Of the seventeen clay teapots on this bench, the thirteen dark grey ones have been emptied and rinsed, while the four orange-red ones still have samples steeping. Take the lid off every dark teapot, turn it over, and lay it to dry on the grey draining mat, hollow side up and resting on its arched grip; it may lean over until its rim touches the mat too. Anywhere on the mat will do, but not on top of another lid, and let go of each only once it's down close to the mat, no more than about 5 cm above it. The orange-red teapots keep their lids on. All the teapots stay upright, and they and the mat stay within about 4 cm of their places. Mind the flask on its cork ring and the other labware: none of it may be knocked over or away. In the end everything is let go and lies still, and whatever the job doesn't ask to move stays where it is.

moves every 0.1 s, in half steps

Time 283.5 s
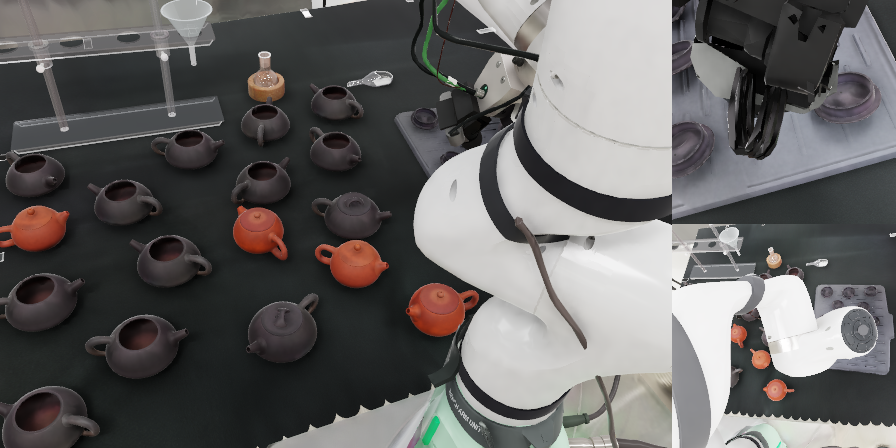C546 R568646435499594534600501501067e541513333

R388470425444500500500
R377472418436500500500
R371474418432500501500
R363478417428500501500
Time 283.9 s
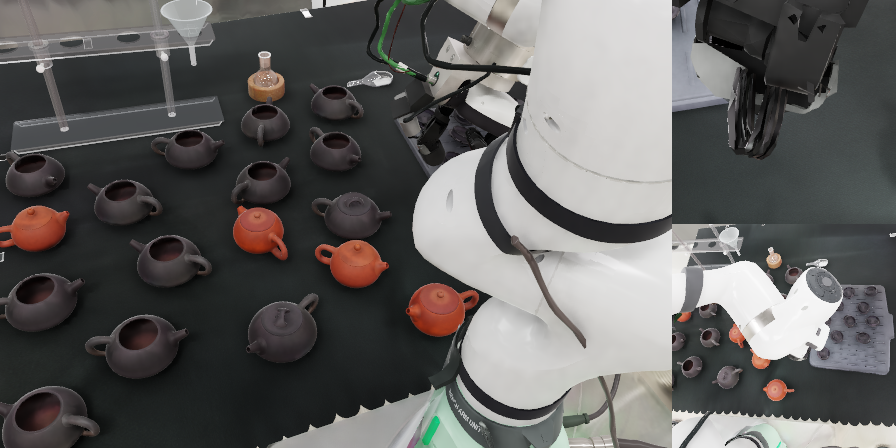C546 R550643420500600500600500499067e535514328

R357482418424500504500
R351490417420500504500
R345500417416500506500
R343514419414498509500
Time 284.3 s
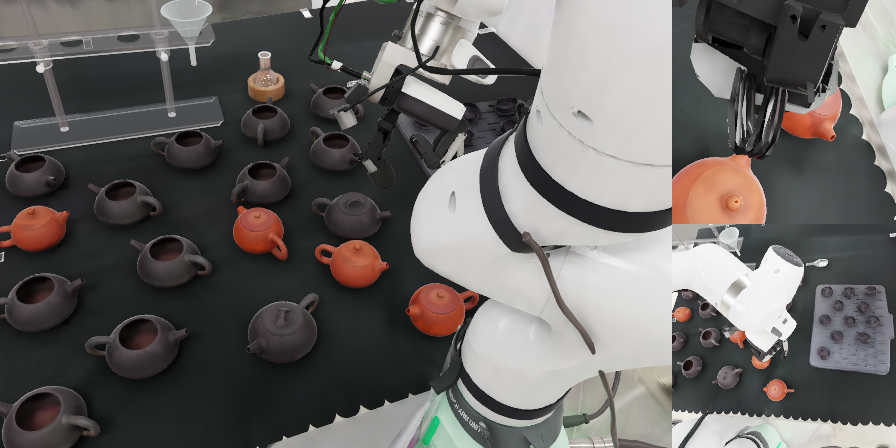C546 R529641404502593463600496497067e536514333

R341524420412498509500
R346532423417500510500
R350534429421500512500
R367534441433502513500
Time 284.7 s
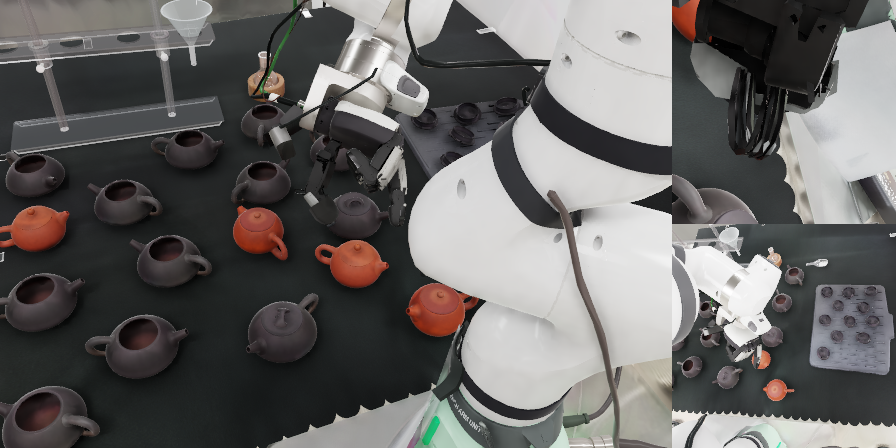C546 R512644391503576435600494498067e542516351

R381530452445504514500
R406520469459504512500
R428512483471504511500
R449502497483504510500
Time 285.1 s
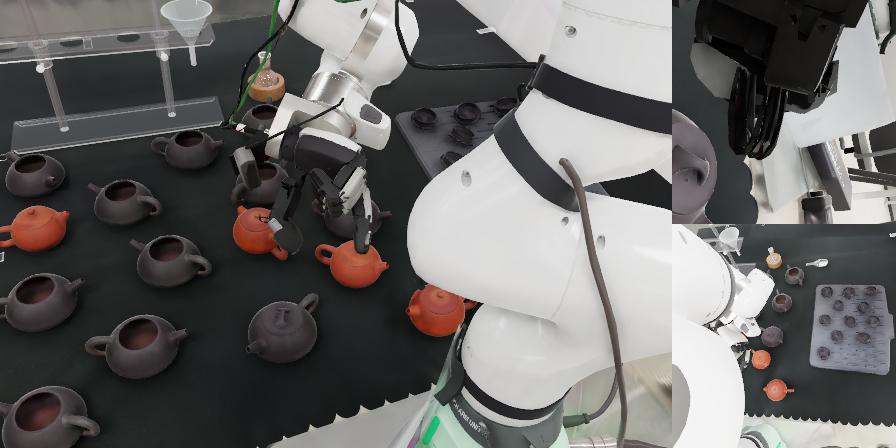C546 R499649383502559419600496499067e546523368

R462496506489504509500
R469492509493504507500
R471492509493504507500
R473492507493504507500
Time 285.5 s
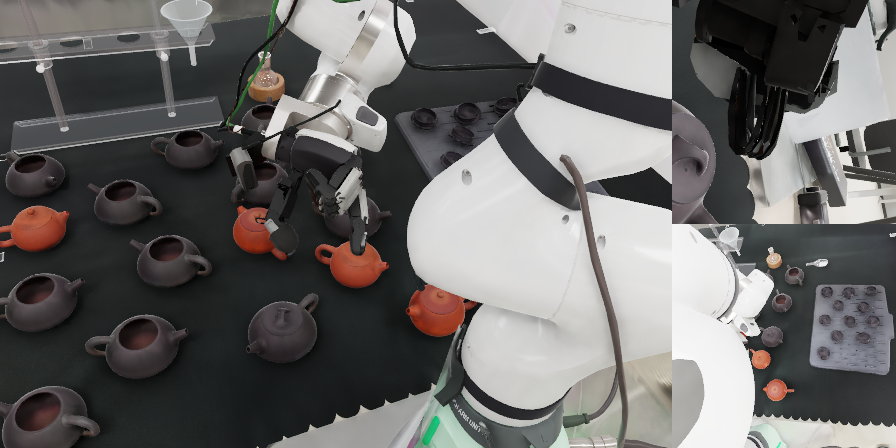C546 R498649383501558418600496499067e547524370

R473492507493504509500
R477496506495502507500
R484500506494502505500
R492502503
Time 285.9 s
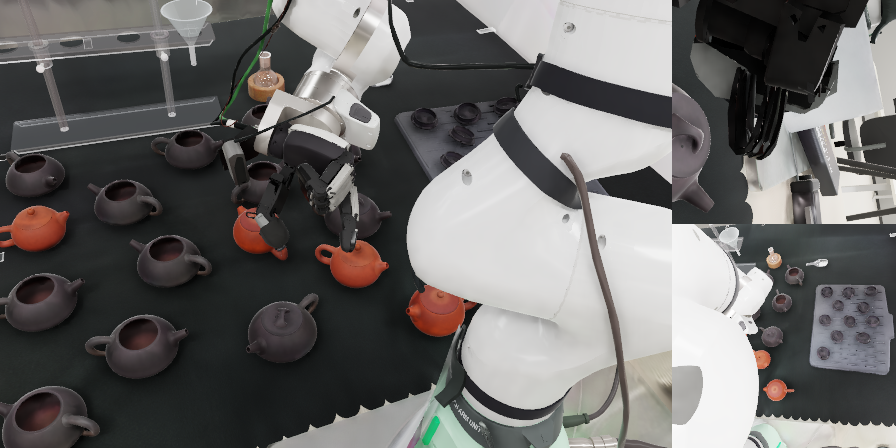C546 R495648383499556417600499498067e546525371

hold
hold
hold
hold
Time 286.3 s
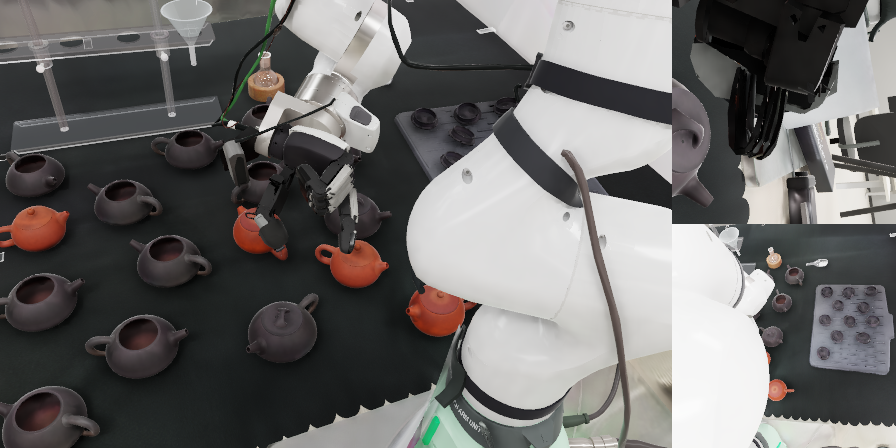C546 R495649384498555416600499497067e547526373

hold
hold
hold
hold
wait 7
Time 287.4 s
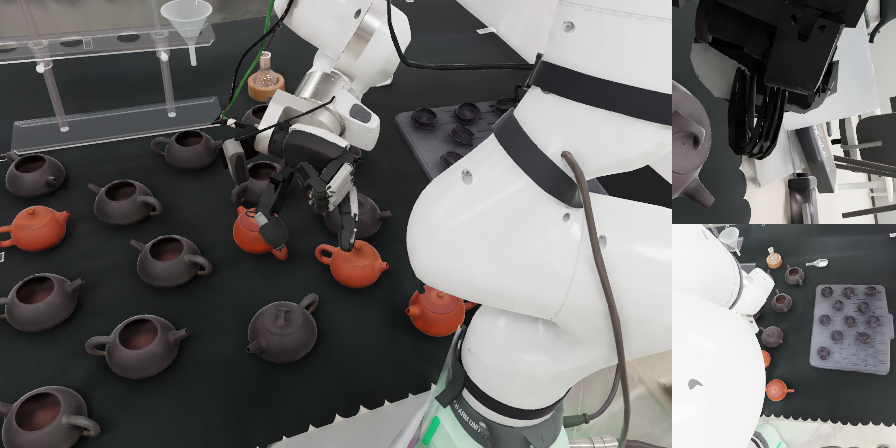C546 R495648384498555417600499497067e547525372

R502500496
R502502496
R502502496
R502502496
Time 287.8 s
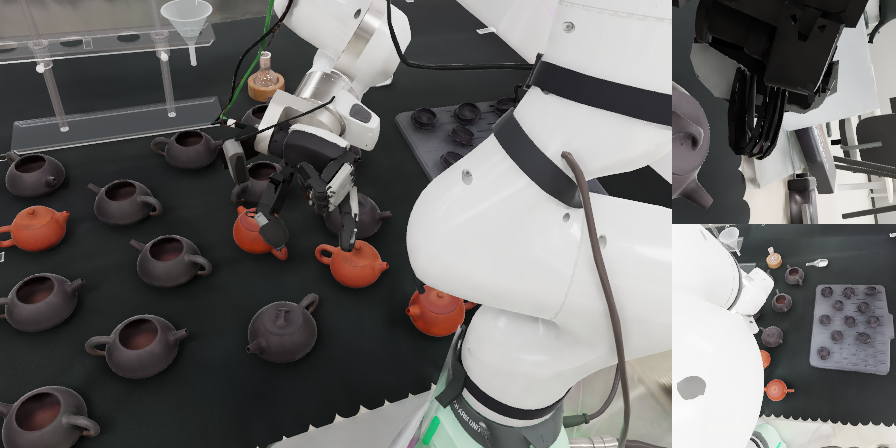C546 R495648384498555417600499497067e547525372

hold
hold
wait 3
R494508497
R487514491
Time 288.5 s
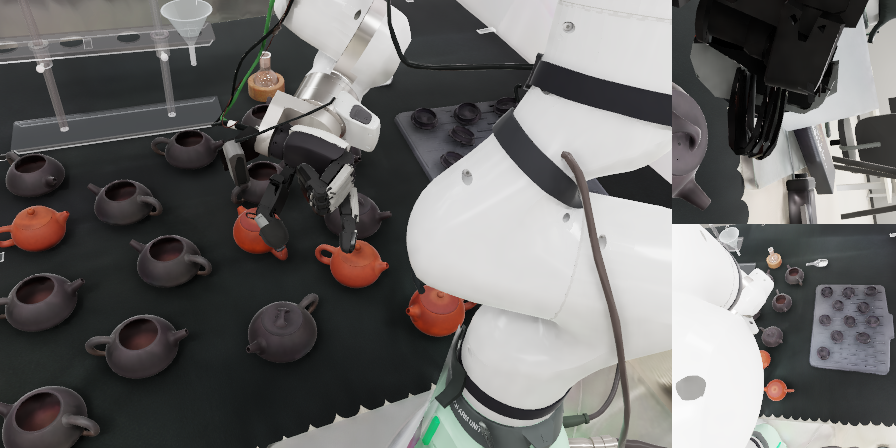C546 R495648383498555416600499497067e546525372

R474536477498504502500
R458556464496508500500
R451578451492510501500
R448594441488510503500
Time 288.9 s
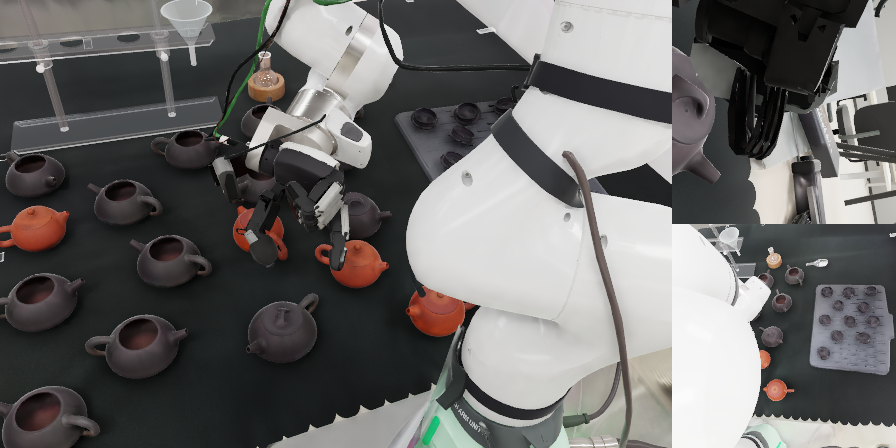C546 R491654378496555416600497493067e545526374

R454596446486508505500
R463594453489506507500
R473582469491504507500
R480572478495502507500
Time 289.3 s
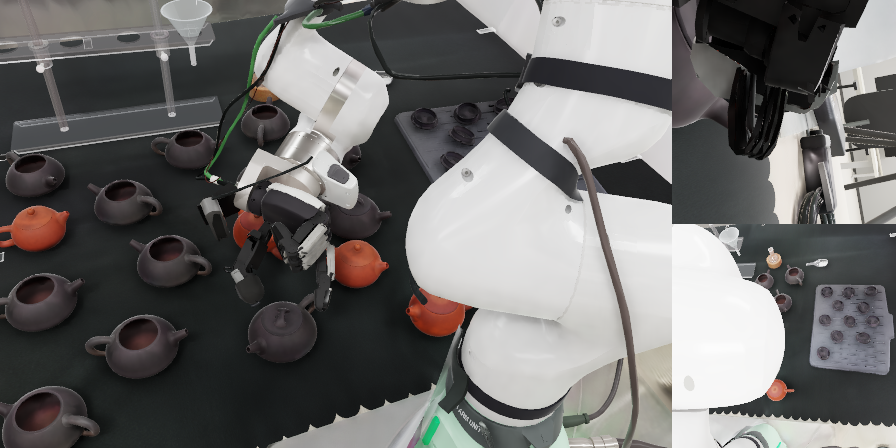C546 R487664371494551414600496491067e545532382

R485556487497502506500
R487546495499500506500
R490534501501500506500
R490526505501500506500
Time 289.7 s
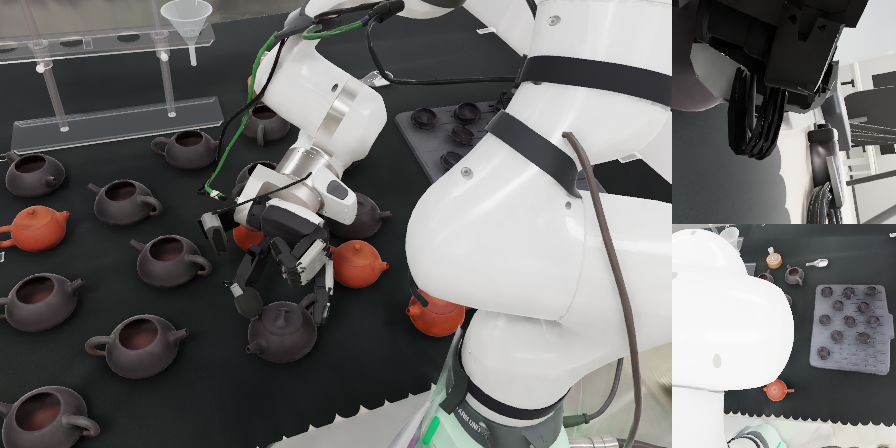C546 R486668369493550413599497490067e545536385

R490522505
R490522505
R488522505
R488522505
R490518503
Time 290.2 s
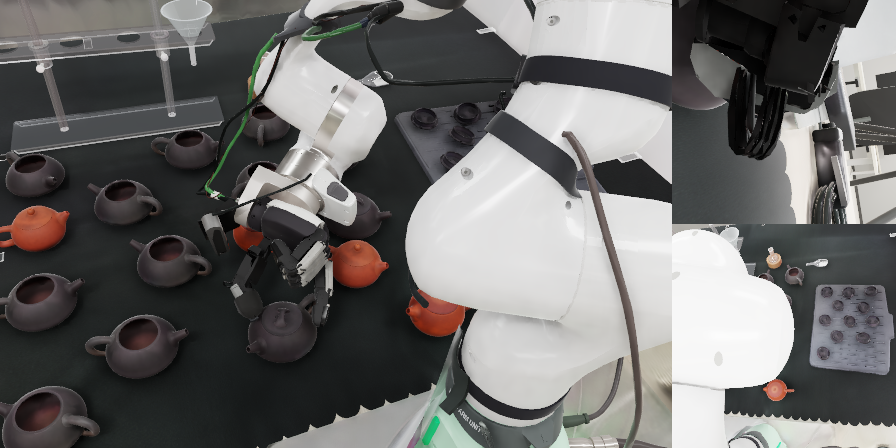C546 R486670369493550414600498490067e545536386

R490514503
R494508503
R496504502
hold
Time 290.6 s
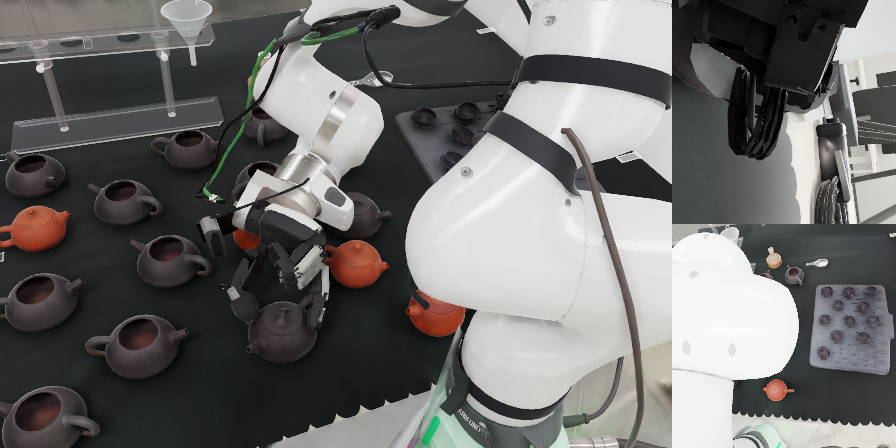C546 R485671369492549413599499490067e545538388

hold
R504496500
R504496500
R504496500
R504496500
R504496500
R504496500
R504496500
R504496500
R504496500
R504496498
R504496498
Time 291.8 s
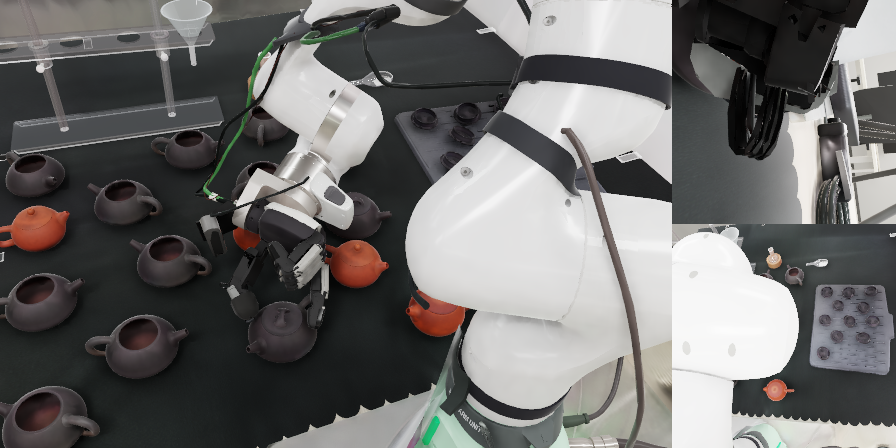C546 R485671370491550414599500490067e545538388

R504496496
R503498494
R501498494
hold
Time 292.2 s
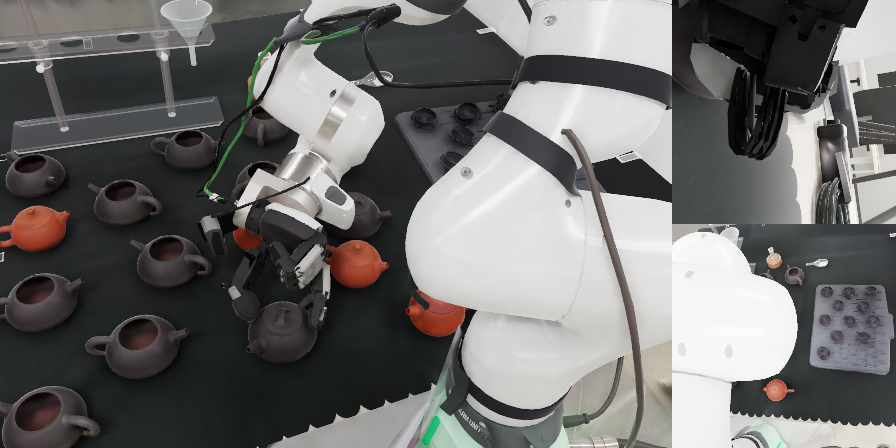C546 R485671369492550414600499490067e545538388

hold
hold
hold
hold
R498500502500500500465
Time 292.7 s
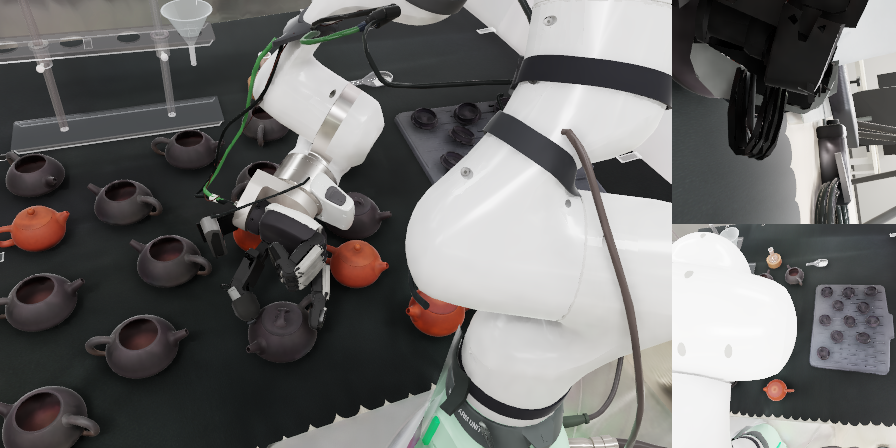C546 R485671369492550414600499490065e545538388

R498500502500500500465
R500500502500500500475
R500500502500500500484
R500500502500500500484
R500500502500500500484
R498492502
R498484502
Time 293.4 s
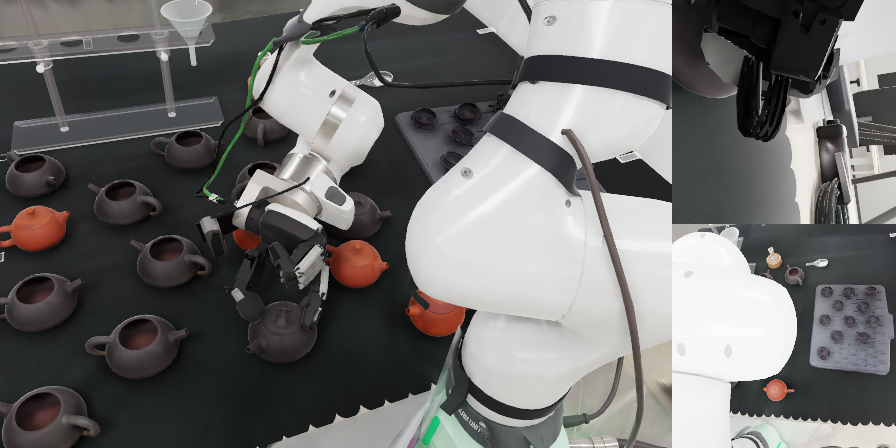C546 R485671369492550414600499491053e544537387

R496464500
R496446498
R488426497502500502490
R483414494
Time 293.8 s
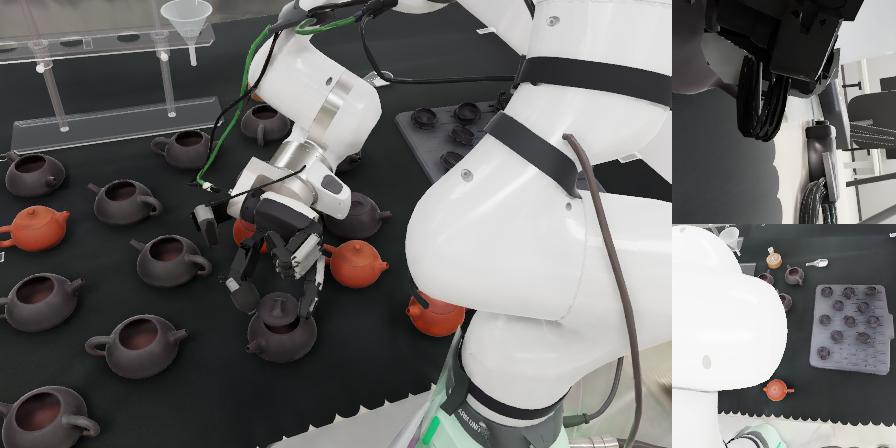C546 R483665370493550414600501492053e543533383

R483414496517496508490
R486420497530490515490
R499430506547482525490
R512438515560478532490
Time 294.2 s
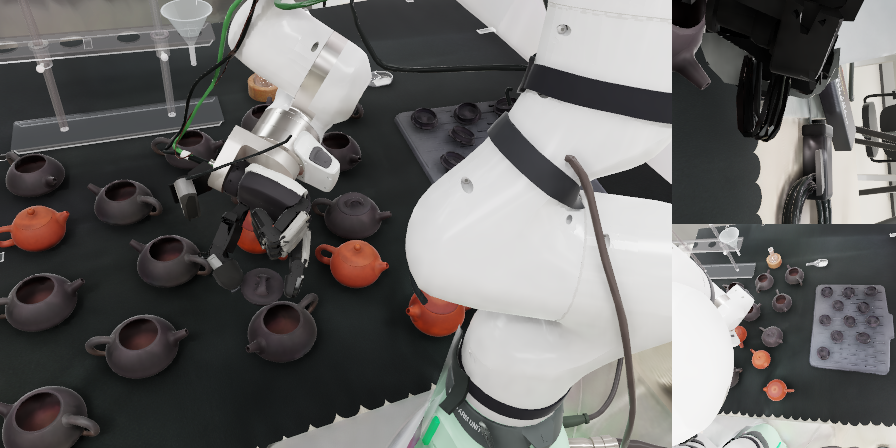C546 R479654370493561421599511500053e540524368

R531450525568474535490
R548458535572474537490
R565466544572474539490
R573472551572474539490
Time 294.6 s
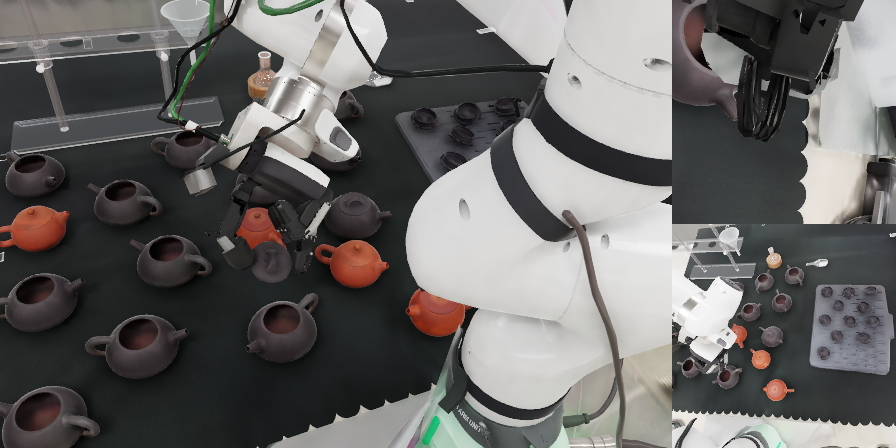C546 R484649375489583445594527522053e535515340

R584478558570476539490
R589482563566476540490
R593484565562476540490
R595488567560476538490
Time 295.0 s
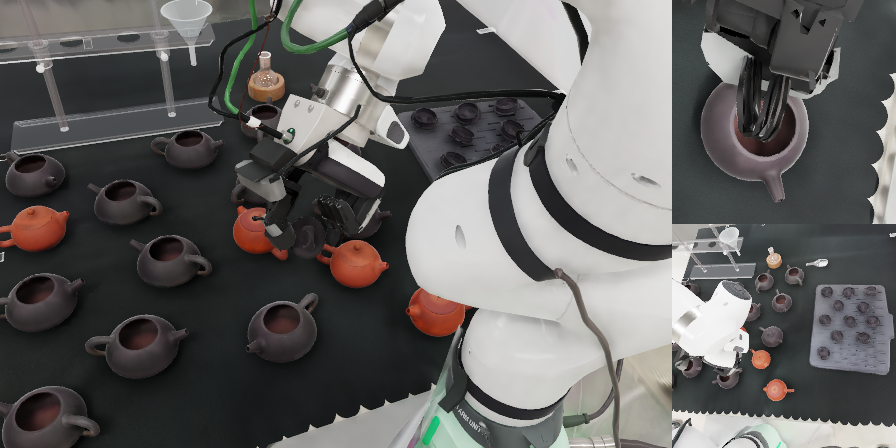C546 R496647384477594473583533545053e532515317

R604494570558478536490
R614500575556478533490
R622504576553478531490
R624506578551476529490
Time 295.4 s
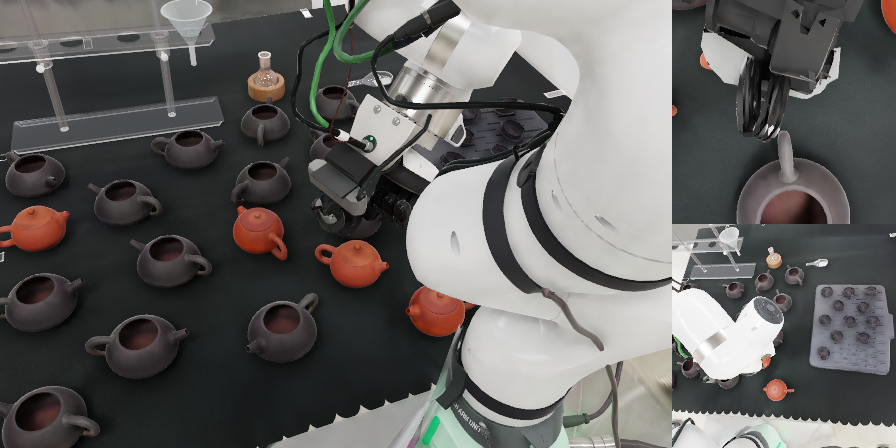C546 R511647394463593497571531563053e533516311

R628510578549478529490
R631514579547478527490
R635524581543478528490
R641534582539476528490
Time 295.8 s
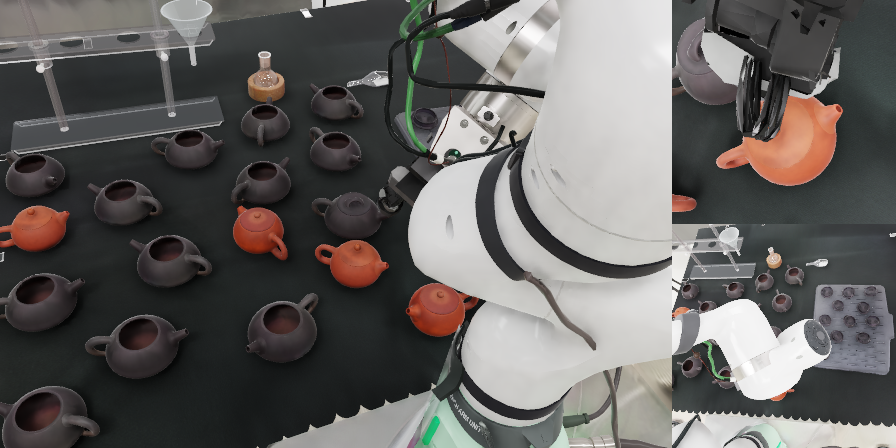C546 R528646404452586515561520576053e535515315

R650544589537476528490
R661550598535476531490
R673562603533478529490
R683574604531478529490
